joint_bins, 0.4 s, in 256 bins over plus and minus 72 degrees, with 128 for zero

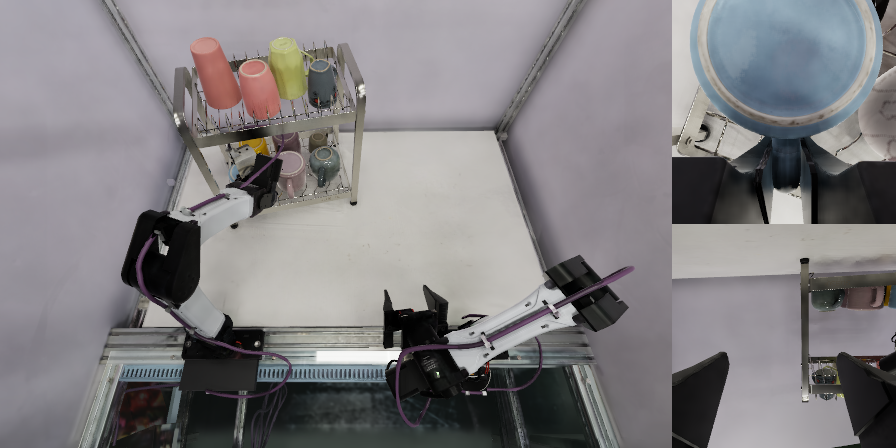R joints 115 71 37 -74 49 -65, 90 -145 137, 77 15 -62, -14 99 5, 90. L joints -20 97 60 -13 -38 -38, 411 252 99, 69 41 -60, 52 -85 2, 16. Camera -125 2 848, 50 2 -87, 0 -100 -2

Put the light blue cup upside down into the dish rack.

128 128 128 128 128 128 255 128 128 128 128 128 128 0
